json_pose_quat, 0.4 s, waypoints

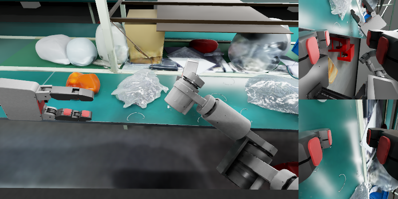R 792 -197 62, 75 -17 -64, 60 -22 77, 106. L 537 261 139, 18 -93 -32, 0 -32 95, 106. Base. Head 0 46. Camera 137 1 601, 69 0 -72, 1 -100 0
{"right": {"position": [0.792, -0.197, 0.062], "rotation": [0.319, 0.731, 0.535, 0.280], "gripper": 0.106}, "left": {"position": [0.537, 0.261, 0.139], "rotation": [0.579, 0.810, 0.051, 0.075], "gripper": 0.106}, "base": [0.000, 0.000, 0.000], "head": [0.000, 0.799]}

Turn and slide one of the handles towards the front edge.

{"right": {"position": [0.791, -0.204, 0.062], "rotation": [0.321, 0.735, 0.529, 0.276]}}
